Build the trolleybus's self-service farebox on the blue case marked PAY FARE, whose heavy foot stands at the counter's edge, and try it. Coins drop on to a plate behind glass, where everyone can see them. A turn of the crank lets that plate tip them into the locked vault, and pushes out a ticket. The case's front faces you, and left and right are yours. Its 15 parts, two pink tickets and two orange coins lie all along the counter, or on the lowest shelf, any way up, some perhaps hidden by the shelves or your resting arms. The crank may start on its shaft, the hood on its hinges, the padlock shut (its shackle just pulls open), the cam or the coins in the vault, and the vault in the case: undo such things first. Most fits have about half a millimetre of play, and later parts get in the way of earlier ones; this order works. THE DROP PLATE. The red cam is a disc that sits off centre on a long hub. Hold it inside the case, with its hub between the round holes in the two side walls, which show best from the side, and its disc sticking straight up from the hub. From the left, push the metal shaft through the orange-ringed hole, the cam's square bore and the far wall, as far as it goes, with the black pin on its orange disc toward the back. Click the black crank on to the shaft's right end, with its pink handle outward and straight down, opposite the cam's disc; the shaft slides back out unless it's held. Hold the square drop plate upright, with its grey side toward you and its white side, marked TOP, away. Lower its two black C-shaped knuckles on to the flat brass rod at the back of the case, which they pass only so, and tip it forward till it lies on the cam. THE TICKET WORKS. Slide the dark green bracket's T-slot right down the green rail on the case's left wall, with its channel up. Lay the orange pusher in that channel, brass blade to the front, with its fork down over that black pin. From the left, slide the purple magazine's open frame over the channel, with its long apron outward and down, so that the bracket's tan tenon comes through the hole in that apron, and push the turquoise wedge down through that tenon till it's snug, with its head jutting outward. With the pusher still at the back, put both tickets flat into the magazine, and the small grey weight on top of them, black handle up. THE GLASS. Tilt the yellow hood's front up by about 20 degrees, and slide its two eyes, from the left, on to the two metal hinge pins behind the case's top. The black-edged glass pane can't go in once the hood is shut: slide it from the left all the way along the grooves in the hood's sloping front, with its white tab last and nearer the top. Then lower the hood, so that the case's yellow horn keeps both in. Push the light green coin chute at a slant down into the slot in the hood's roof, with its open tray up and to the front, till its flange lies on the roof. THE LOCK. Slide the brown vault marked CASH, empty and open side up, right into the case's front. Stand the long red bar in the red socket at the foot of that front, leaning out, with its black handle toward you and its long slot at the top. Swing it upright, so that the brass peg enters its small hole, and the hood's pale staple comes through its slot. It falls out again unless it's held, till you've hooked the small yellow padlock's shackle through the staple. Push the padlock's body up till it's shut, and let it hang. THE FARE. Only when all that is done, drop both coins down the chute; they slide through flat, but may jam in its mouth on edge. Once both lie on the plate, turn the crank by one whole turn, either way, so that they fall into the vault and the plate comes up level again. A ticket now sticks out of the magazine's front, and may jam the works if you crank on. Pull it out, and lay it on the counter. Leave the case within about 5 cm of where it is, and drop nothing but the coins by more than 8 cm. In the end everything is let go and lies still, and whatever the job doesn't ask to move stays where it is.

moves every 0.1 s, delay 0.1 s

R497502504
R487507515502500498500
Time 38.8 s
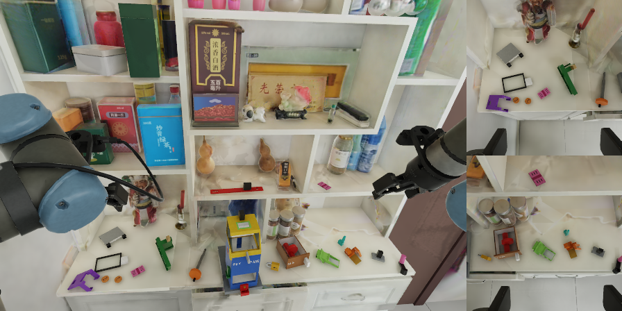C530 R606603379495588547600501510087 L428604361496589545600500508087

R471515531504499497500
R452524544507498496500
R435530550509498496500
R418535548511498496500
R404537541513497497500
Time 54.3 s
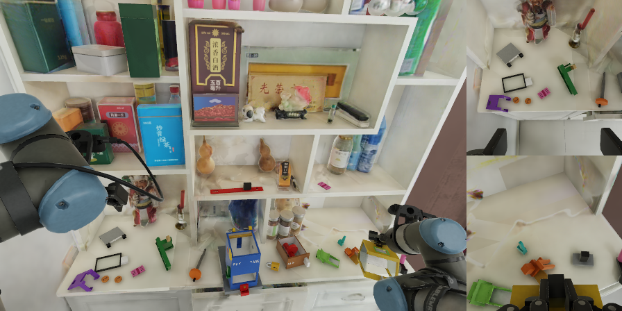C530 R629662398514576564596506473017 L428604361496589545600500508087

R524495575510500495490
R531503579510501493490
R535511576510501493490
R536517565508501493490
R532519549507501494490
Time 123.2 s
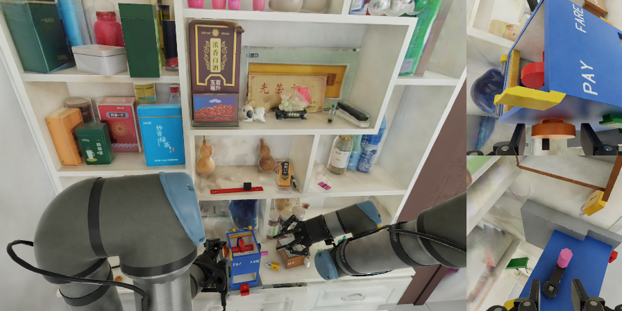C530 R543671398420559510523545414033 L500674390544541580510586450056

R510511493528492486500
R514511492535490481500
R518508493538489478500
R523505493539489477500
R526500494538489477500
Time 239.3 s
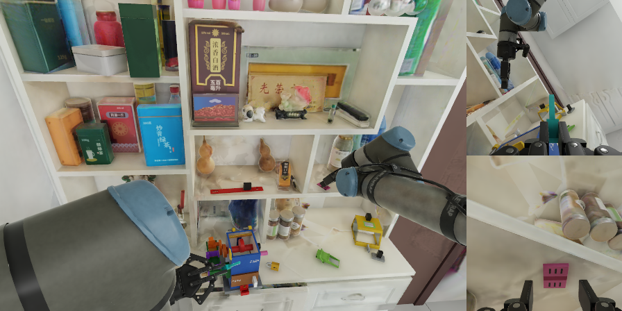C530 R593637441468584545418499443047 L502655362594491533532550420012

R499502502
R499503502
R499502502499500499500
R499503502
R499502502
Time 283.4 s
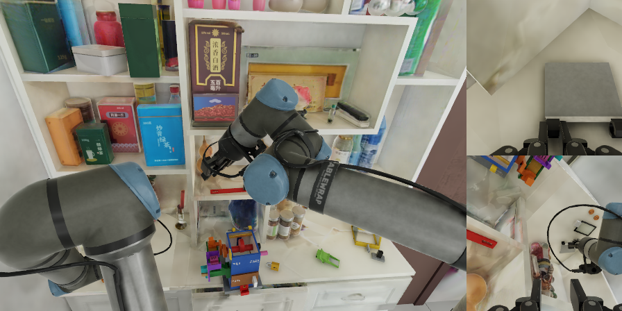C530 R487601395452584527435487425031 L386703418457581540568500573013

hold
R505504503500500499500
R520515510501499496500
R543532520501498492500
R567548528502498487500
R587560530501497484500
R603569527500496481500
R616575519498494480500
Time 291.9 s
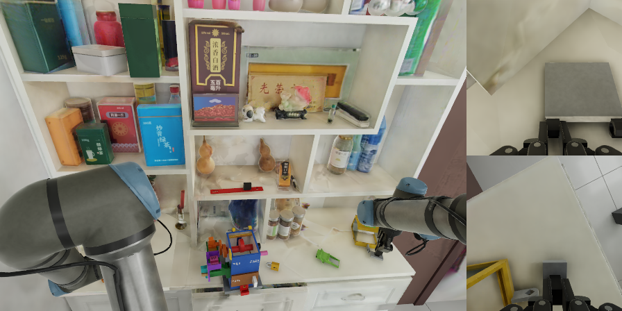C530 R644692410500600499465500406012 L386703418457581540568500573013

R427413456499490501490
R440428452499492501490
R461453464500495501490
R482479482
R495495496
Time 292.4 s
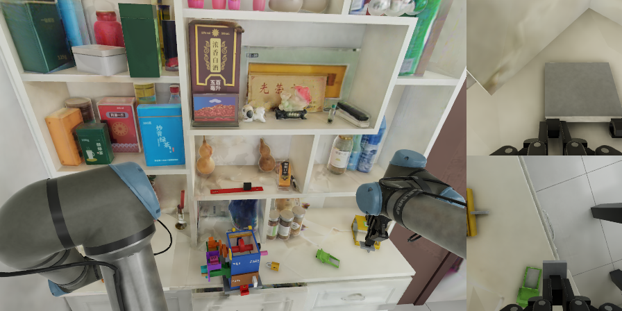C530 R618661393498600498476498403013 L386703418457581540568500573013

hold
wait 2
R495498502500497500490
R479495508500489500490
R456489516501478500490
R431484521501467500490
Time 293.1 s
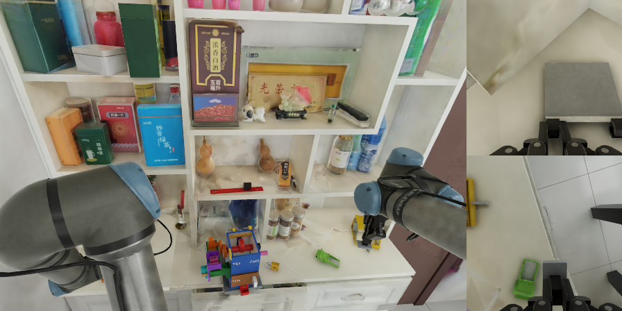C530 R613659394499600499484498401012 L386703418457581540568500573013

R410480521501458500490
R392477516501451500490
R377475507502446500490
R369473494502443500490
R366473480502442500490
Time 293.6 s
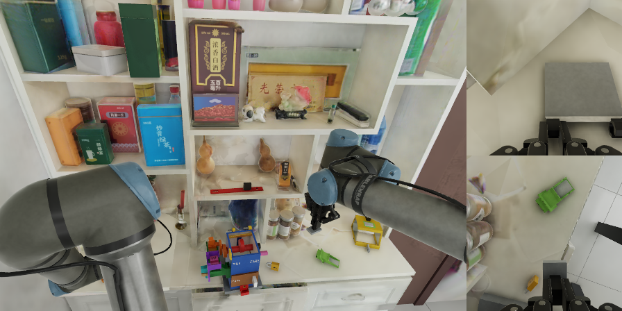C530 R568649399499600500553501415012 L386703418457581540568500573013

R371474467502443501490
R380476457502447501490
R395478452502452501490
R414482452501460500490
R436486460501469500490
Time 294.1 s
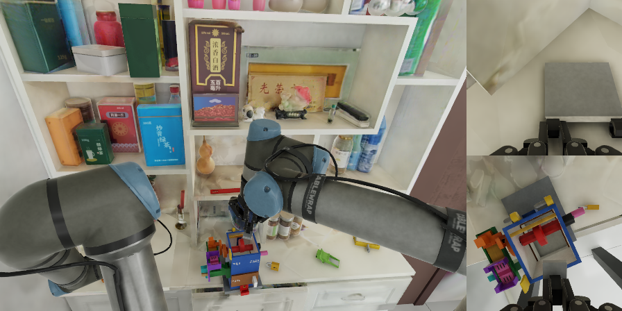C530 R514638381497600501598503483012 L386703418457581540568500573013

R461492473501481500490
R483496488501492500490
R496499497
hold
hold
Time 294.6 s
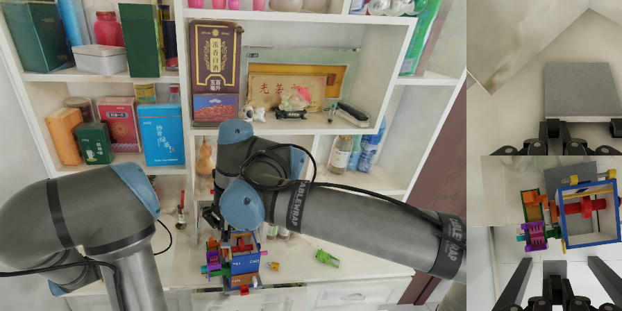C530 R500635372497600502600503506013 L386703418457581540568500573013

hold
R490524509499495498490
R474570524497488495490
R469590529496485494490
R481561518497490496490
R495519505499497499490
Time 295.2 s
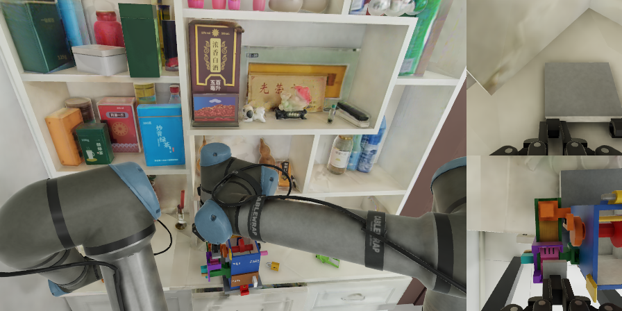C530 R493657379502600499598498519013 L386703418457581540568500573013

hold
hold
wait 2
R500501499
R500502499
R500504499
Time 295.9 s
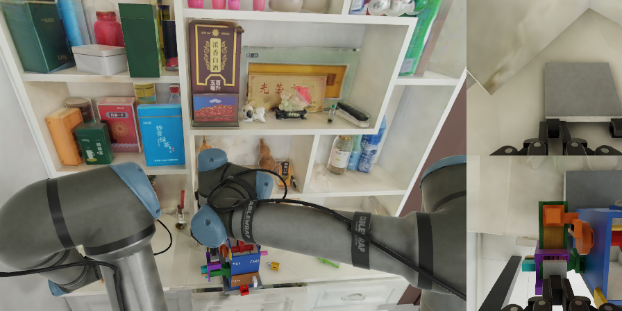C530 R492660379502600498598498520013 L386703418457581540568500573013

R500505500
R500506500
R500506500
R500507499
R500506499
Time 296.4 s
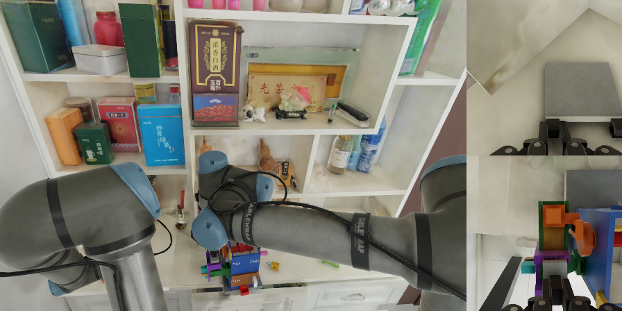C530 R492661379502600498598498520013 L386703418457581540568500573013

R500506499
R500505500
R500506500
R500505500
R500504499
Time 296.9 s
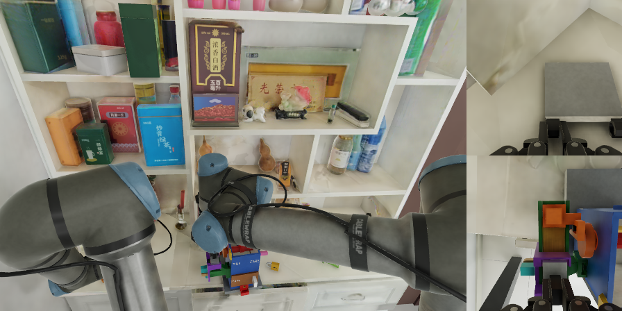C530 R492663379502600498598498520013 L386703418457581540568500573013

R500504499
R500504500
R500505500
R500505500
R500505499
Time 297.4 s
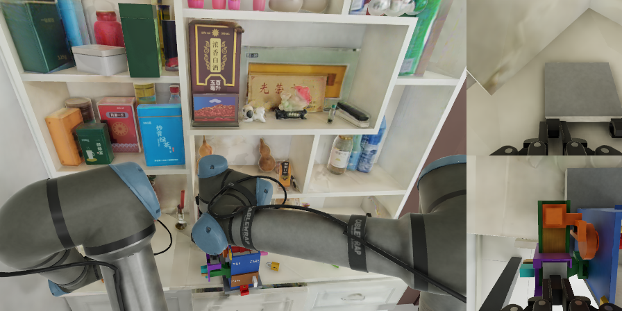C530 R492664379502600498598498520013 L386703418457581540568500573013

R500504500
R500504500
R500505500
R500504500
R500503499
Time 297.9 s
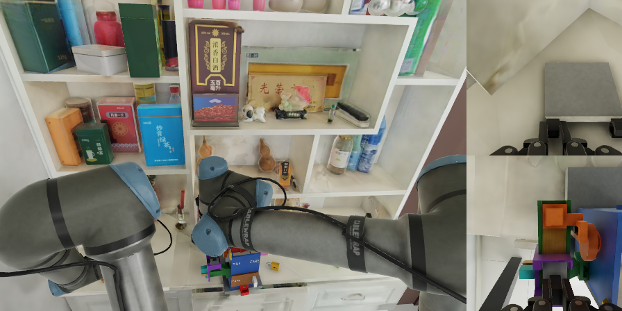C530 R492665379502600498598498520013 L386703418457581540568500573013

hold
hold
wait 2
R500501500500500500514
R500501500500500500509
R500501500500500500509
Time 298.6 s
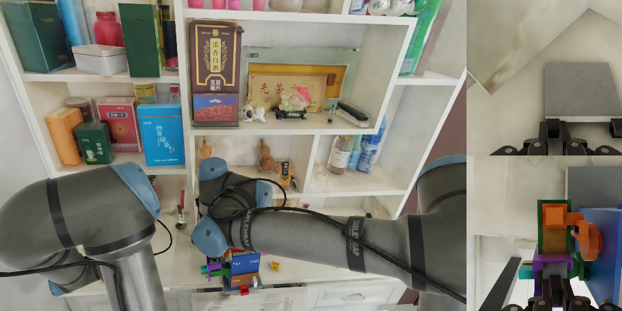C530 R492666379502600498598498520016 L386703418457581540568500573013

hold
hold
hold
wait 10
R503470490497496505500
R511414470493489516500
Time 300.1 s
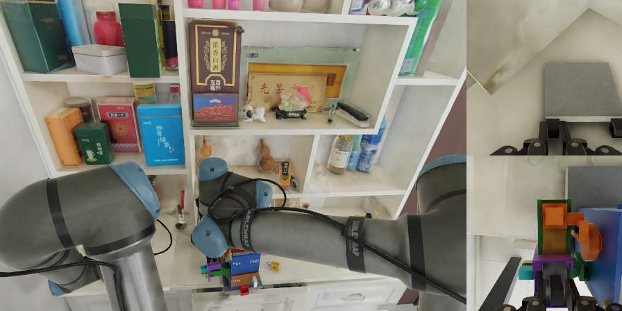C530 R492665379502600498598499520021 L386703418457581540568500573013

R517389460492486520500
R512425473496491514500
R504476491499497504500
hold
hold
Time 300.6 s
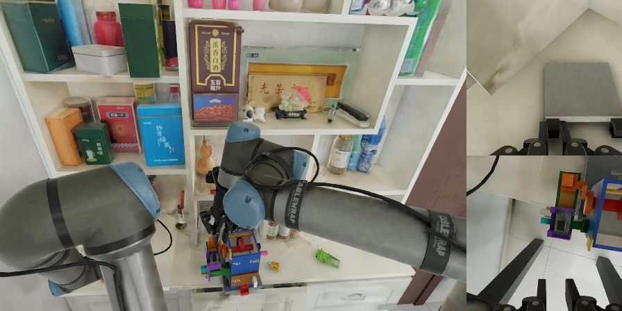C530 R496637368485598489593518532021 L386703418457581540568500573013

hold
R504500501498500501500
R512501501494500502500
R524503501488501505500
R535503501483502508500
R542499501479504513500
R544491502478505518500
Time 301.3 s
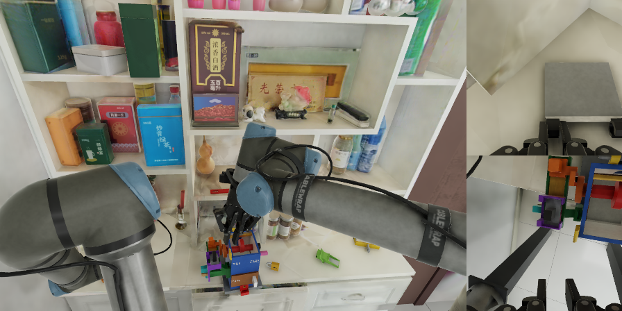C530 R505638369478594474592529526021 L386703418457581540568500573013

R544485505479508522500
R542479509481510525500
R540474512484512526500
R536471515487512526500
R532472517491512523500
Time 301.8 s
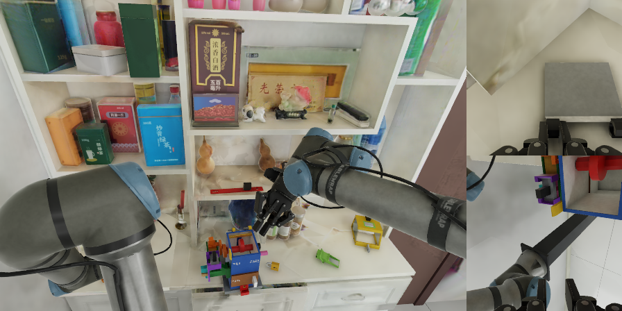C530 R524630373443568453577564500021 L386703418457581540568500573013

R525476516494511518500
R516485511497507511500
R508492504499503505500
R502498501
R500499500
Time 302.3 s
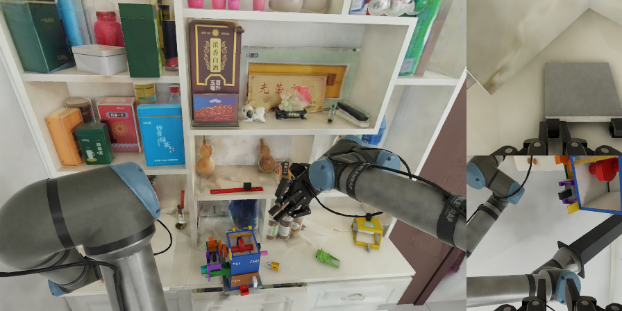C530 R532623378425550456561578486021 L386703418457581540568500573013

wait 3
L500497498499501500490
L501489492497505498490
L504478483495511496490
L509466473494517493490
L515458465495521492490
L522453459496523490490
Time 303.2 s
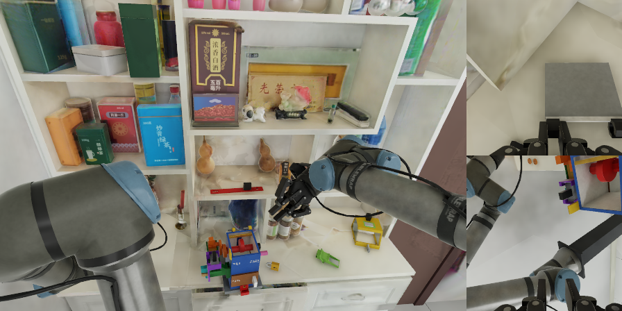C530 R532622378425550457561578486021 L388695411468586540578500562013

L530451455499525490490
L537452453501525490490
L541455455504524491490
L541460460506520492490
L538466468507517493490
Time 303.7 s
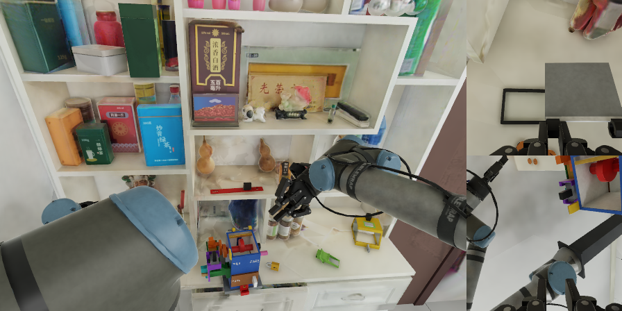C530 R532622378425550457561578486021 L404674391498588547595487528013

L530475476507513495490
L519485485505508497490
L508494493502503499490
L503498498
hold
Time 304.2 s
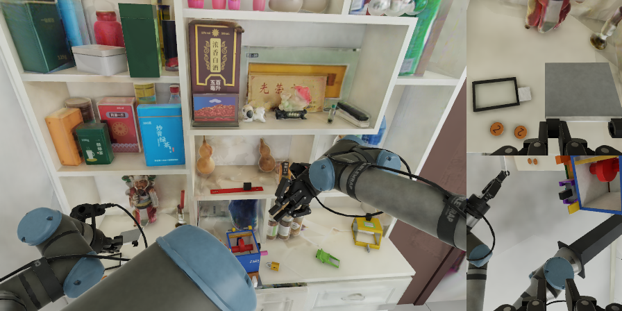C530 R532622378425550457561578486021 L414666383511584553597479513013

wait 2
L503500501500502500490
L514500502501506498490
L530501504501513496490
L547501505502519494490
L562499504503524492490
